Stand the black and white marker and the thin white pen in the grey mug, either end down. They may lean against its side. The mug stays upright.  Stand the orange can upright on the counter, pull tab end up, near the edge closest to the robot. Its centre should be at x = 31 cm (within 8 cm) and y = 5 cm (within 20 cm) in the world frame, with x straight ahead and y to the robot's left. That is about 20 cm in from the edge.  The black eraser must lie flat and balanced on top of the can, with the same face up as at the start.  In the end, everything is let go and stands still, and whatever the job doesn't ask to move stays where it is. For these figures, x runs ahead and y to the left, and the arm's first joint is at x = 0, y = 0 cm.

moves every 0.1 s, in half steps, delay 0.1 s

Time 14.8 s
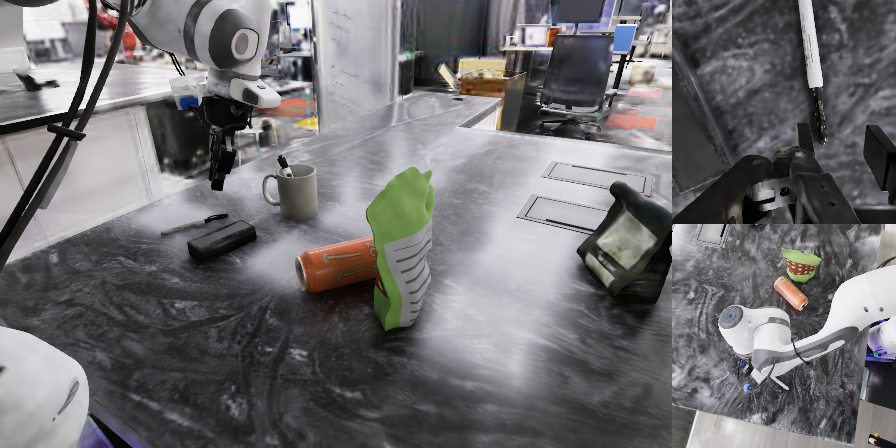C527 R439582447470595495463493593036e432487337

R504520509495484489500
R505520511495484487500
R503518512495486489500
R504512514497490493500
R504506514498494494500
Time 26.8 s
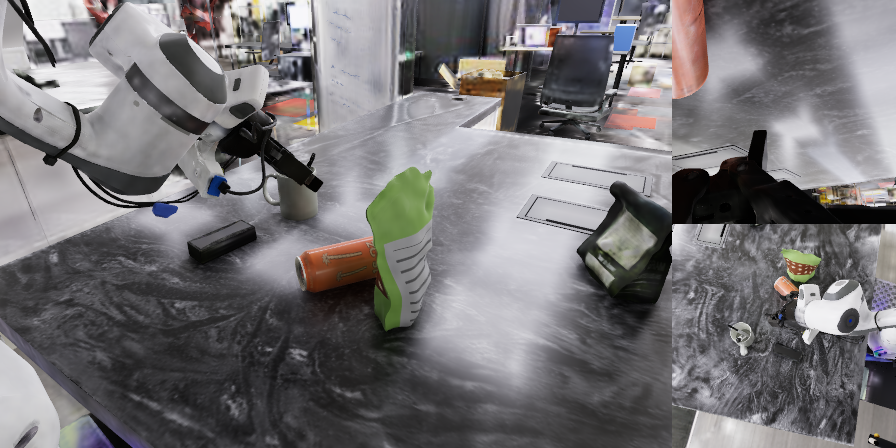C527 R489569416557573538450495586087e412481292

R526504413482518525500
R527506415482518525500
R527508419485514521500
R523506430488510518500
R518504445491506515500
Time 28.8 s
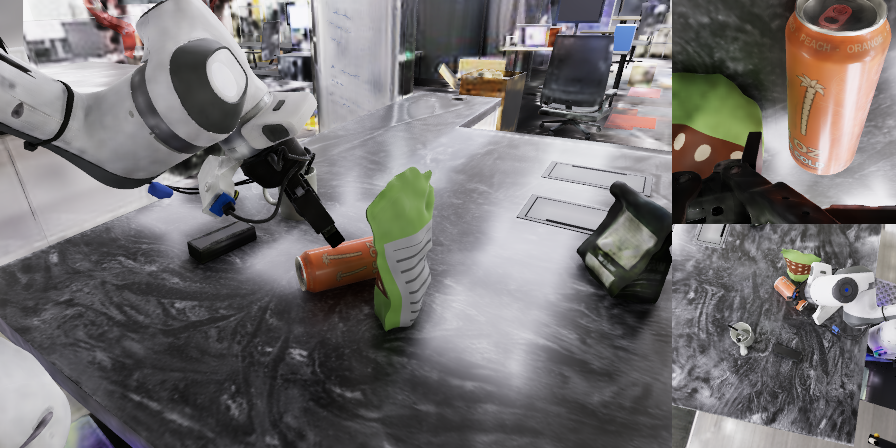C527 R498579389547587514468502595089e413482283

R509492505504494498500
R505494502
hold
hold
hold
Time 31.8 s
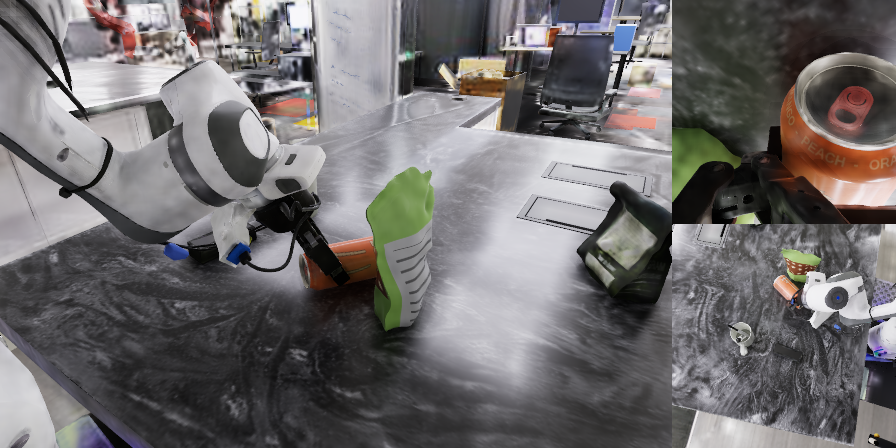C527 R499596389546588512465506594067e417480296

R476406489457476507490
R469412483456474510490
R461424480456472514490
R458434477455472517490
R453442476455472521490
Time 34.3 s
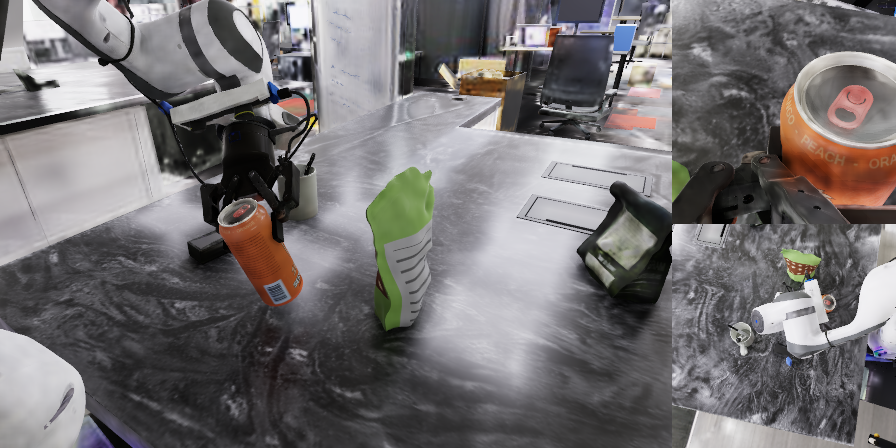C527 R471573369509562422404526509067e428481322

R455474486480494539490
R459474489484496533490
R464476491482498536490
R467478494481498538490
R470474495485498532490
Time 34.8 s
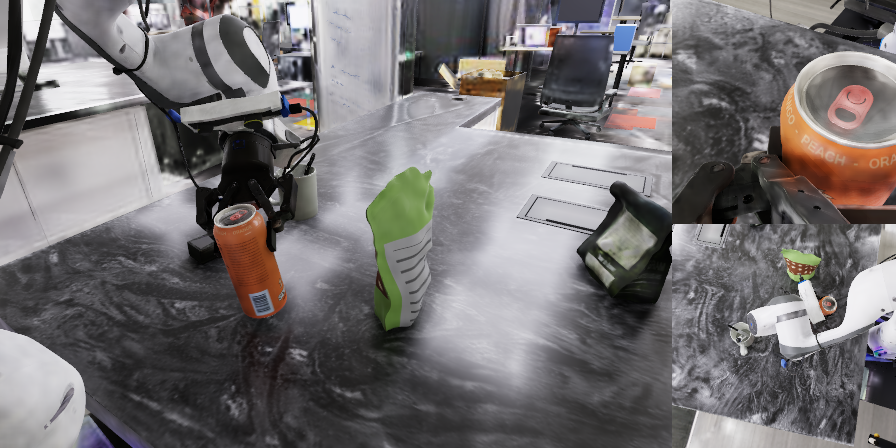C527 R469574368504554416401512504067e431483328

R472472496491500525490
R474468496495502519490
R474462494497504519490
R473460492498504516490
R473460492498504516490
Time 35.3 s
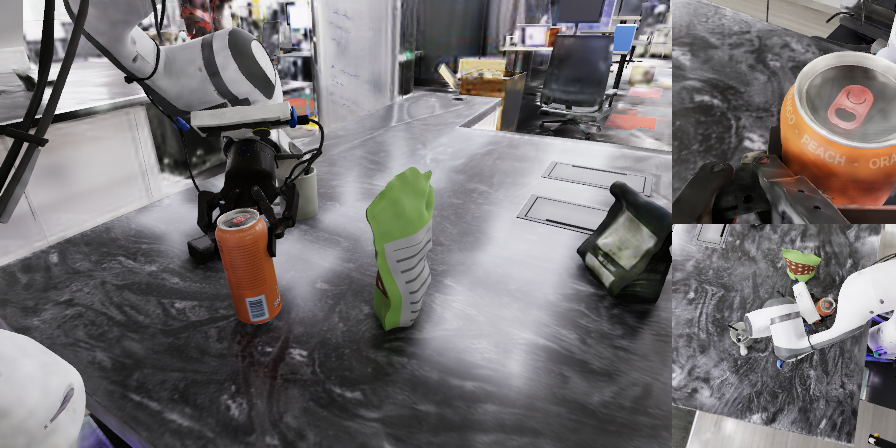C527 R469576368502550414400507502067e432485332

R479466491501502513490
R485476491501502508490
R490486491
R493494494
R496500495
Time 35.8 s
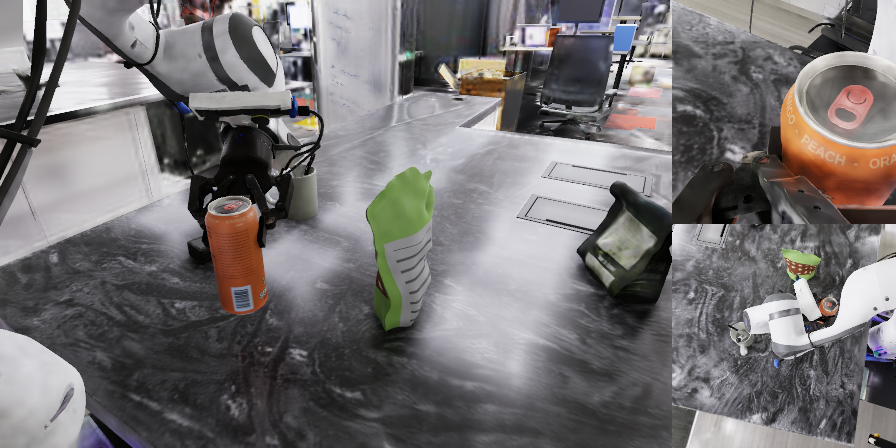C527 R466571368496550413400499504067e432484330

R498506496
R498506496
R500506496
R501506497
R502504499
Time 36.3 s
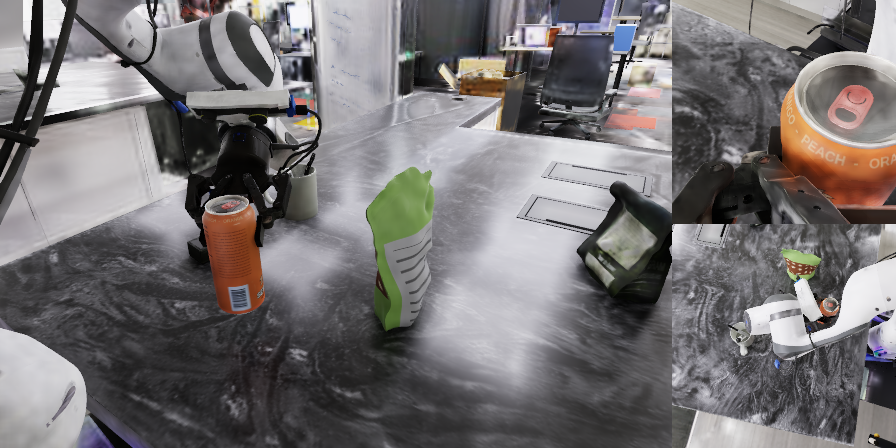C527 R465570367496550413400499504067e432484330

R503504501
R503504501
R503502501
R503502503
R503514503
R503524503
R503532501
R503536501
R503534501
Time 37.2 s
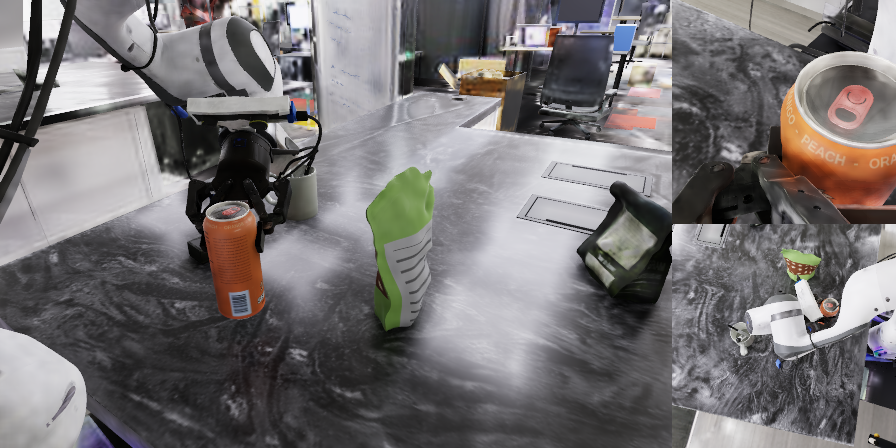C527 R465572367496550414400499503067e432484330

R502530504
R502524504
R502520506
R502514506
R502512506
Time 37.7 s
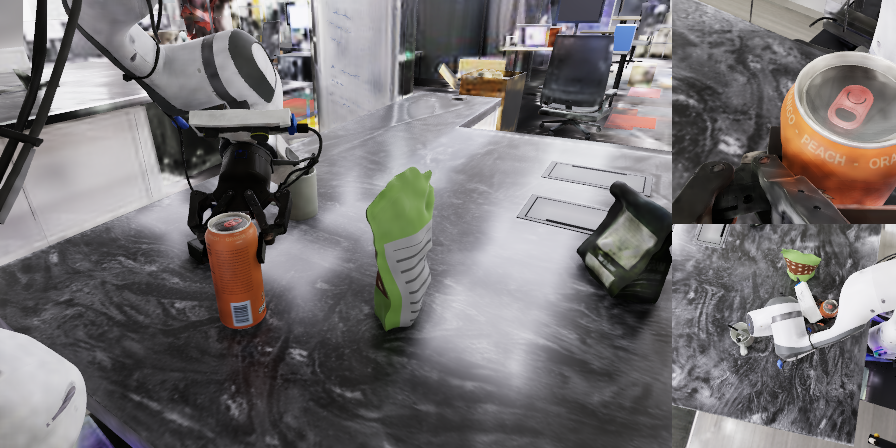C527 R465576366497550413400499503067e432484331

R502512506501502497523
R502512506501502497523
R502510506499500498523
R502510506499500498515
R501496519500500500505
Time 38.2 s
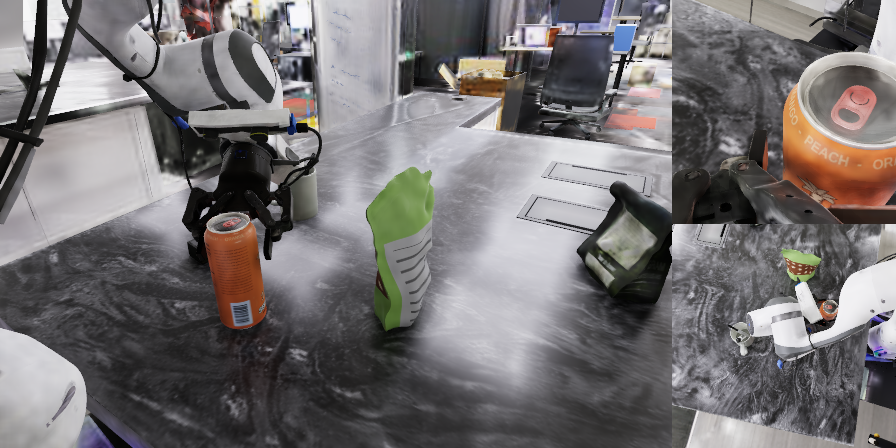C527 R465576366497550413400500503087e432484331

R502478532
R502456551508502494500
R499436564517506489500
R492432573525512483500
R482434577533516480500
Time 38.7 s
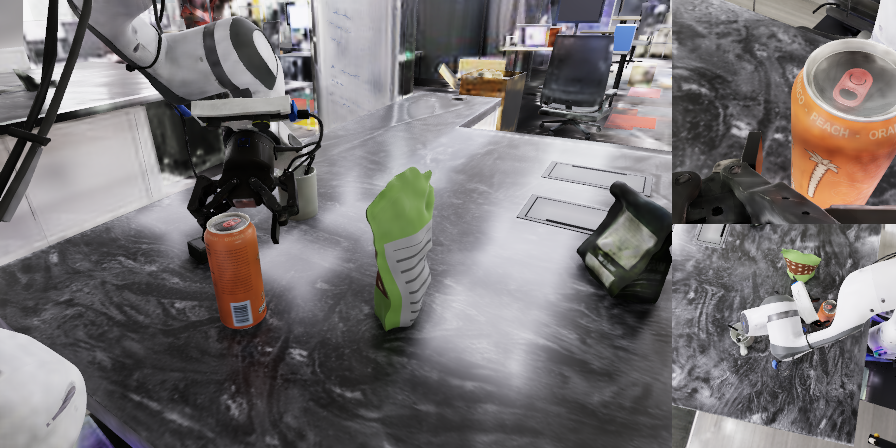C527 R467573373498555417400504505089e432485332

R470450578537520480500
R462466581541520478500
R457486583543522480493
R454500582543522480493
R454510580544524481492
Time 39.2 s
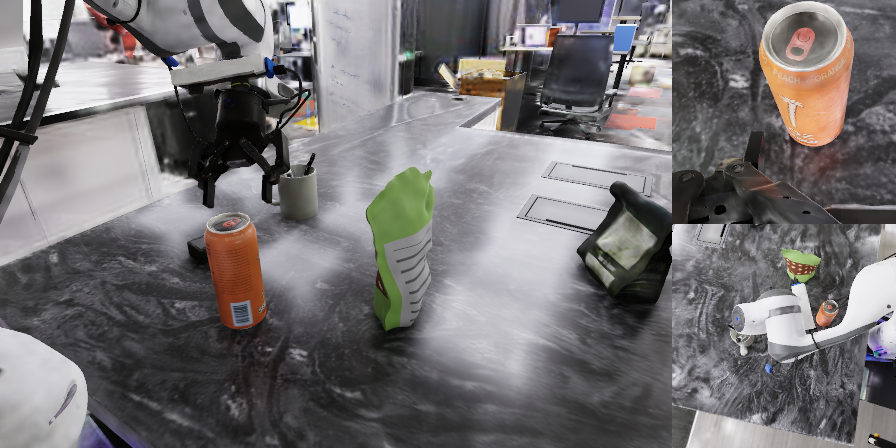C527 R463567388498573432403515519085e430483328

R452516577542524482500
R451522570543526484494
R449526565544526486500
R449528560544528486500
R449528558545528488500
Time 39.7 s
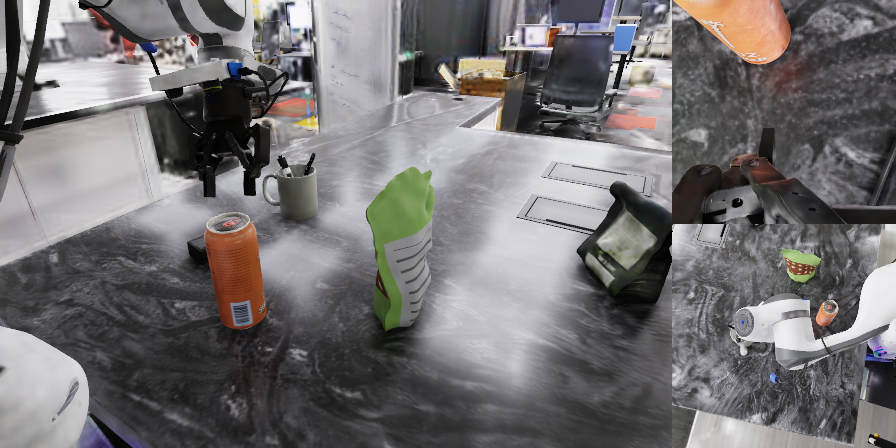C527 R456572405499589455410518540075e428482324

R449528554542526491500
R452526546538524493500
R461522532530520494500
R468522522528518495500
R473522513525516498500
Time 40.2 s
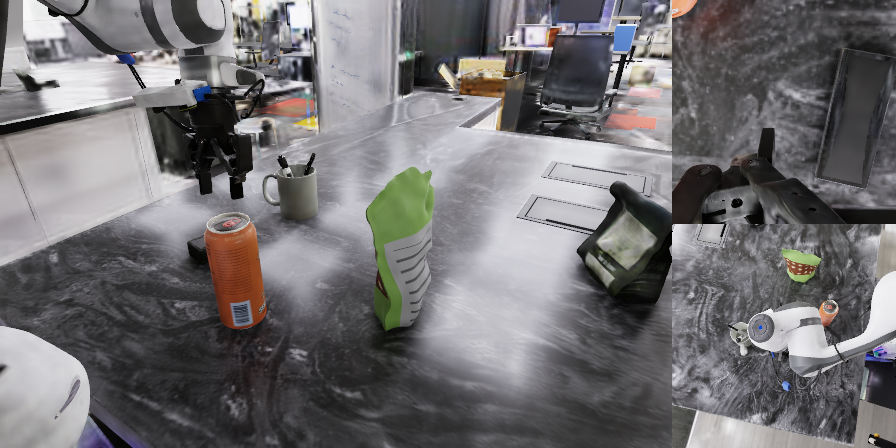C527 R450577417500598478419513557076e425480318

R475522508523514499500
R477518503519510499500
R478514500517508499500
R481514497515508500500
R482514494517508499500
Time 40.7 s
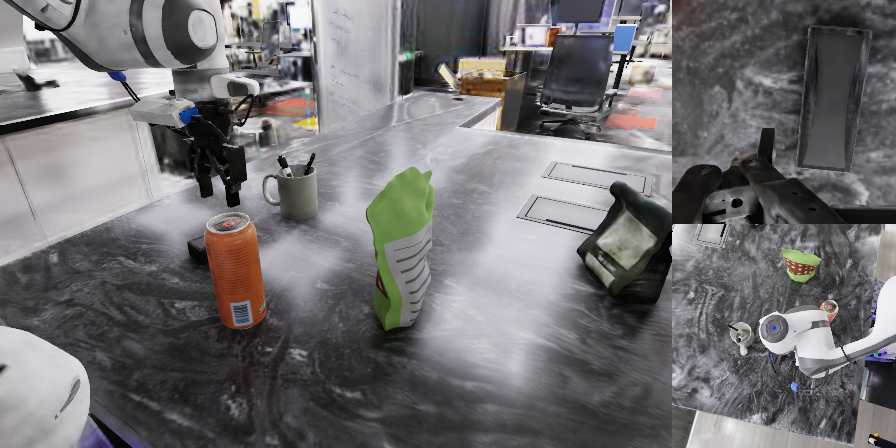C527 R448581421500600490425506566076e424480314

R485516491517508499500
R486514488515508500500
R487508486511504500500
R487502486507502501500
R488498488
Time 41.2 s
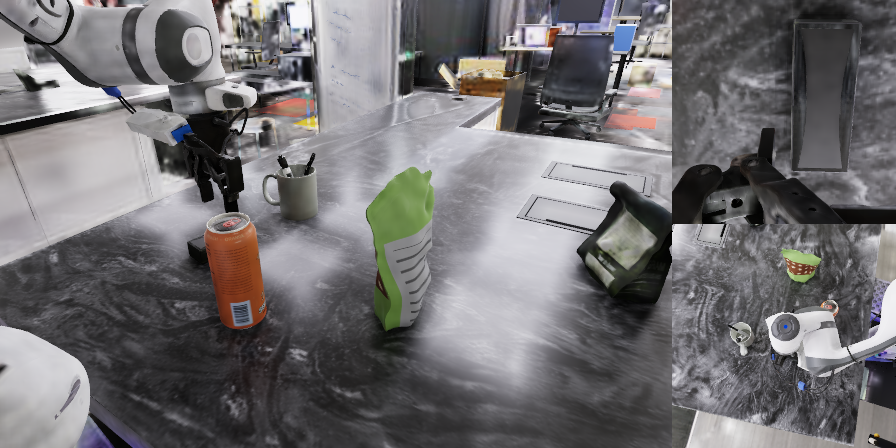C527 R447584422500600498429502570076e423479311

R489498489
R492498490
R492498490
R492498492
R493498494
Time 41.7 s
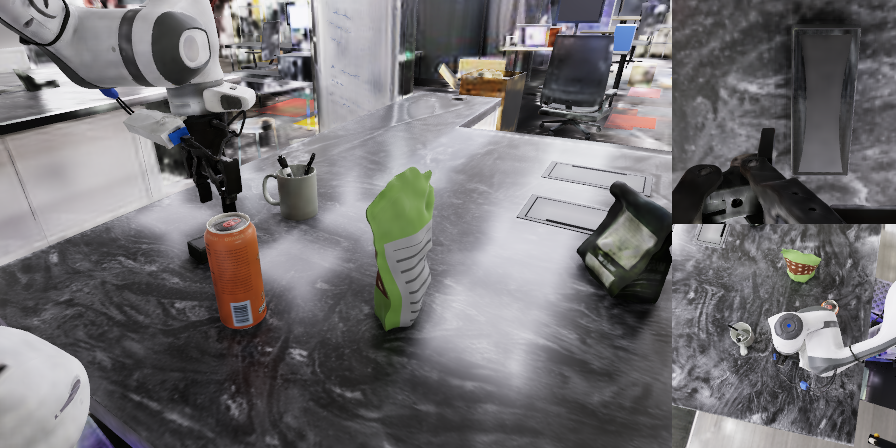C527 R446584421500600499430500571076e422479310

R497498497
hold
hold
hold
hold
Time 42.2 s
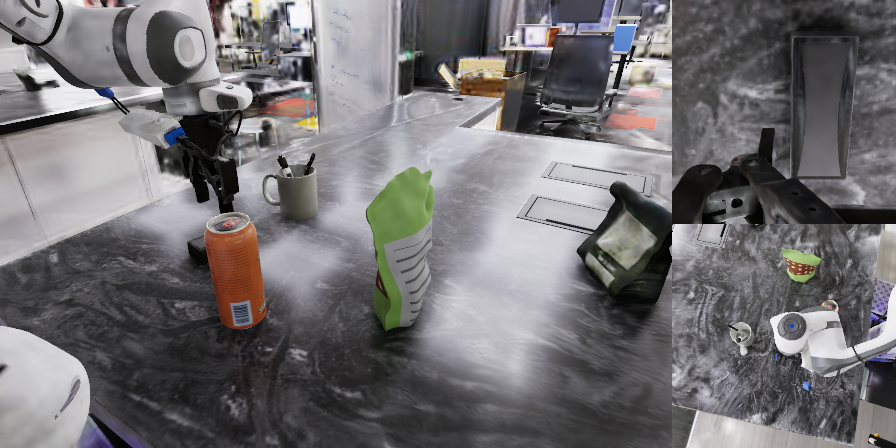C527 R445584420500600500429500571076e422479308

R503518501
R504536500
R504556500
R507572501
R505574502
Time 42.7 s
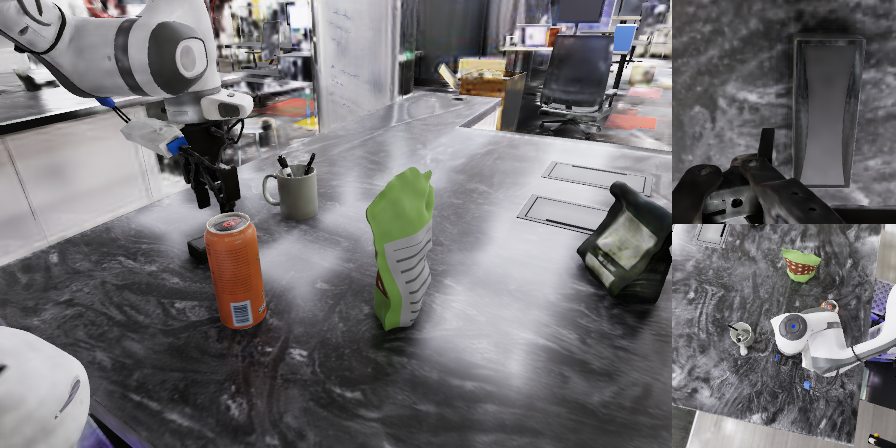C527 R446588420500600501429499570076e422479309

R504570505
R504556505
R502544506
R503530507
R502520506
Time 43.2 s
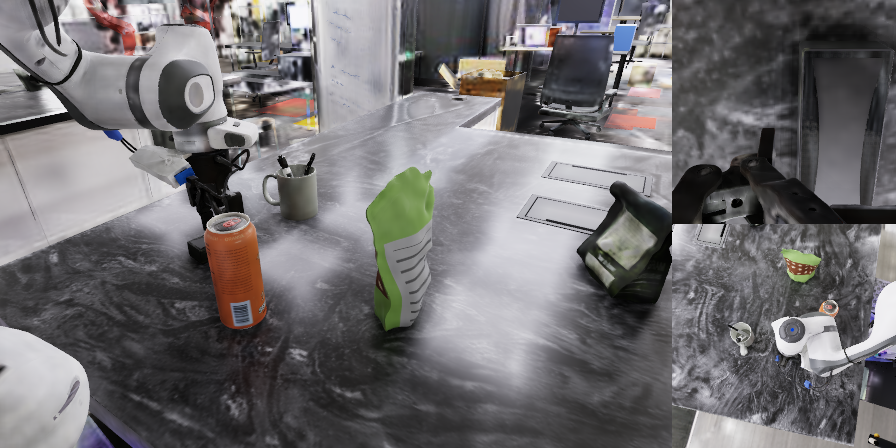C527 R446598419499600500429499570076e423480313

R502512506
R502508506
R502506506499498498460
R504506505499498498460
R504506505499498498460
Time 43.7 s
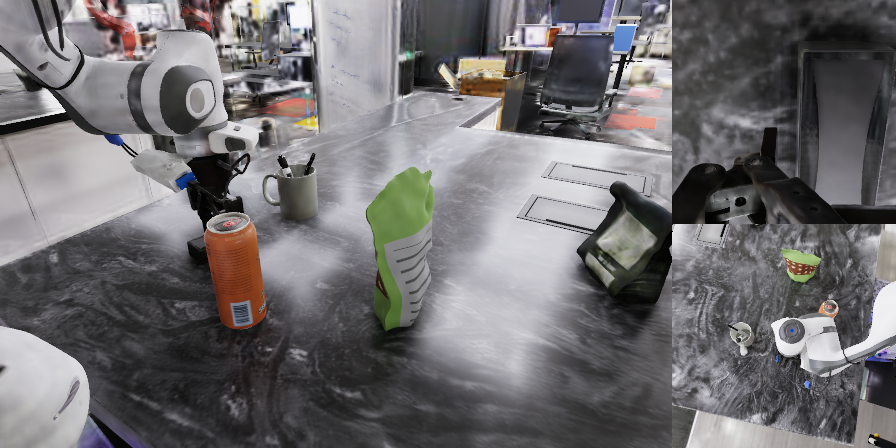C527 R446600420499600501429499570067e424480314

R503506503497498499460
R503502503497500499460
R503502503499500498460
R503476503497500499460
R503450503497500499460
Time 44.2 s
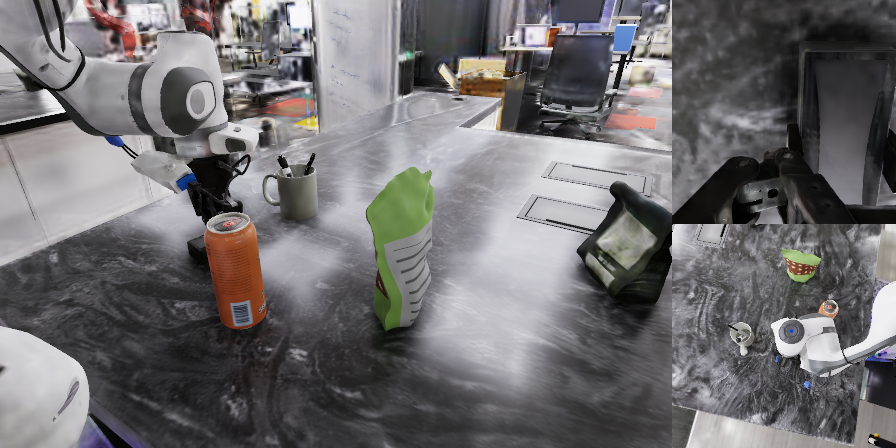C527 R446600420499600501429499570047e424480315

R506412498497504499490
R505380491497506499490
R507356475499512498490
R507348465499516498490
R506348452500520500490
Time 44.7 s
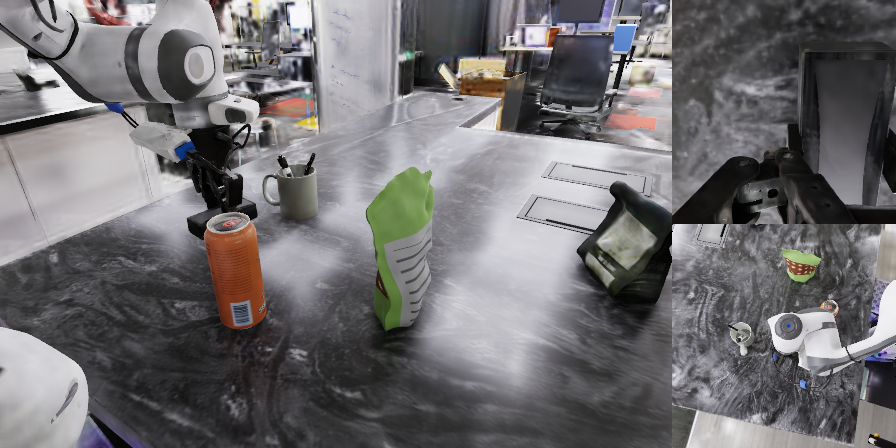C527 R447589421500600500429500571047e423479312

R506352448498524501490
R506358441498524501490
R507362439499526503490
R509376433499526503490
R511388428499526503490
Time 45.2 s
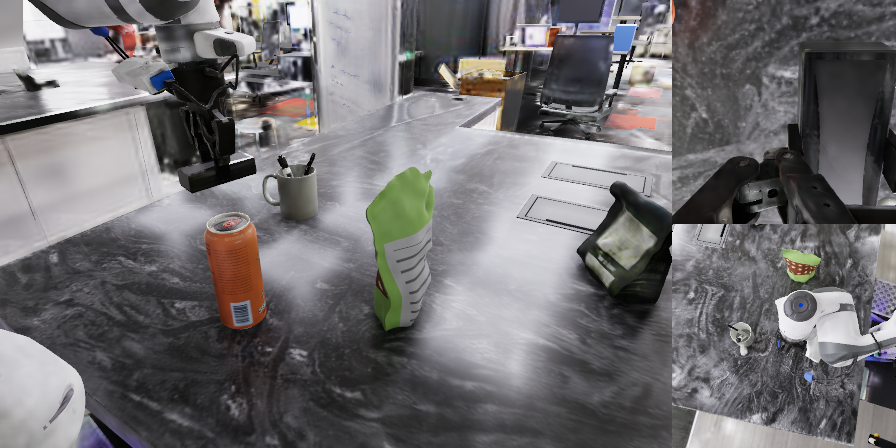C527 R451562414501600501437500578047e418480298

R514408420499526503490
R514426416500524504490
R518446408500524504490
R520462403500524504490
R519480396499526503490
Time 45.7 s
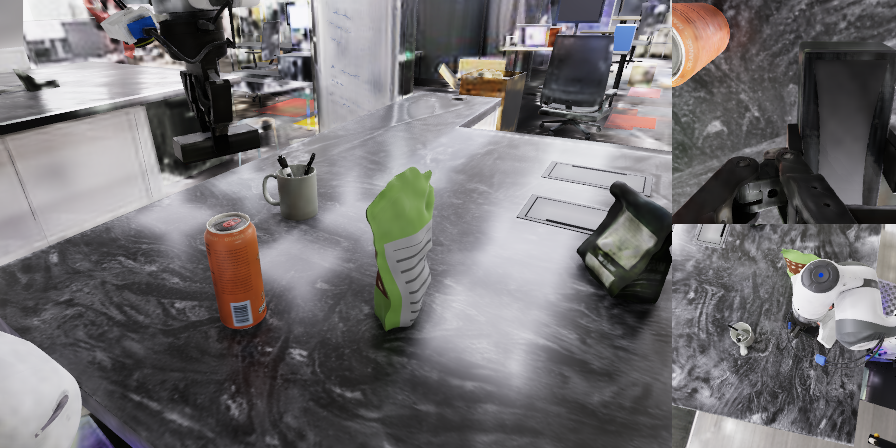C527 R456548402501600501447500584047e414481289

R518492393499526503490
R517502391499526503490
R519506390498524501490
R520512392500522500490
R515516401500518500490
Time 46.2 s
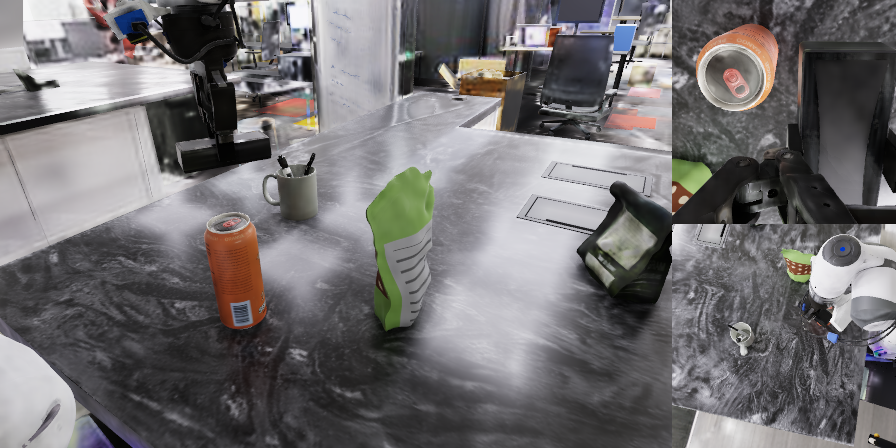C527 R462547387500600500457500590047e409484280

R508516416500516500490
R503518429500512500490
R501520441500508500490
R500520448
R501518456
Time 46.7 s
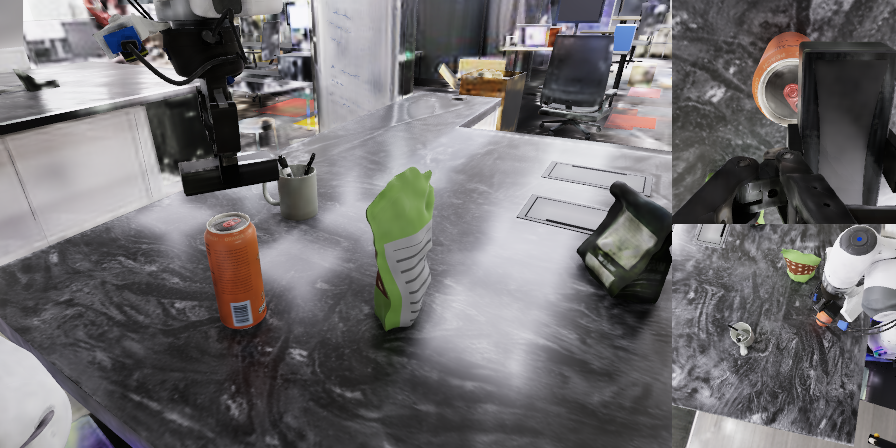C527 R465550377501600500463500593047e405487273

R500514463
R499514472
R500516478
R499520483
R500520485
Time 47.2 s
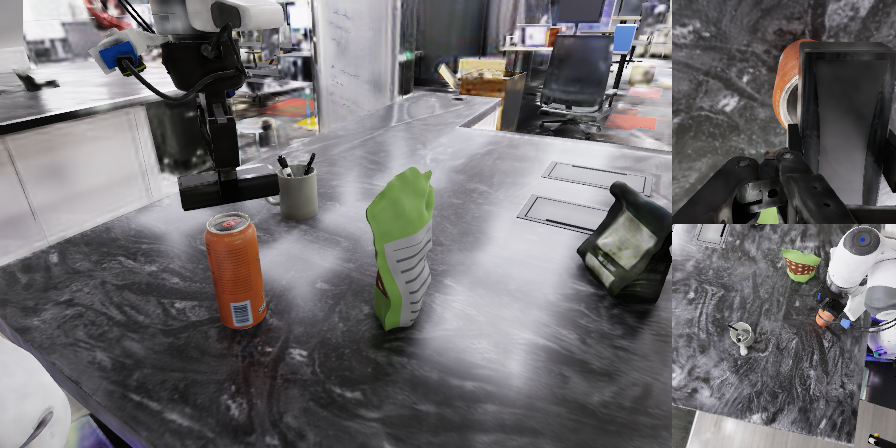C527 R465553373500600499464501593047e404489270

R499514487
R500508489
R500502489
R500500489
R500500489
